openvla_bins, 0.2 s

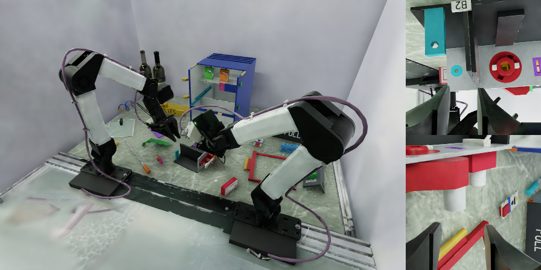R 68 39 846, -4 1 100, 39 -92 2, 31. L -117 11 918, 41 86 31, 62 -51 59, 20. Camera 627, 0 -82 -58

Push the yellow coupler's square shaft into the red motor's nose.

128 128 128 128 128 129 90 107 128 130 146 143 145 158
